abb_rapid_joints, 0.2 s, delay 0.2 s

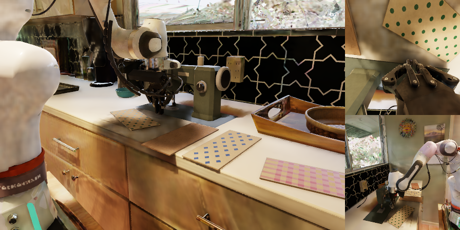R joints 25 12 -7 -128 3 147 2, 541 178 18, 9 2 -100, -24 97 0, 20. Camera -74 -563 293, 65 70 -29, 73 -68 0
MoveAbsJ [25.0,12.0,-7.0,-128.0,2.5,146.6,2.0], vmax, fine, tool0;
g_MoveTo 19.6;

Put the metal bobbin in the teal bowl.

MoveAbsJ [26.3,6.7,-6.6,-128.6,0.8,142.1,4.9], vmax, fine, tool0;
g_MoveTo 0.4;
